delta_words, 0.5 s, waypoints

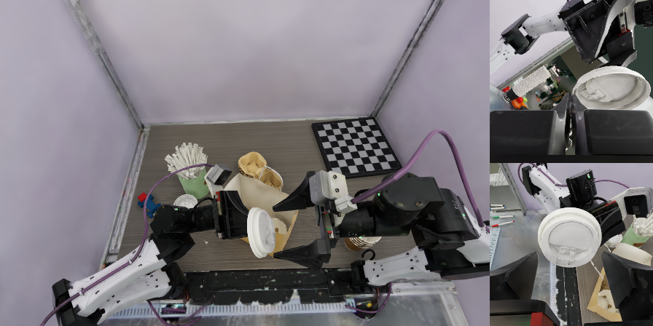R 50 448 158, -99 16 3, 3 0 100, 84. L 21 503 184, 91 -42 -3, -39 -82 -41, 2. Camera 940, -2 83 56, 100 3 0

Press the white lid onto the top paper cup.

R left 19 down 2 away 1 tipnear 1 cw 1 tipleft 2 open 1 L right 0 tipnear 1 close 1
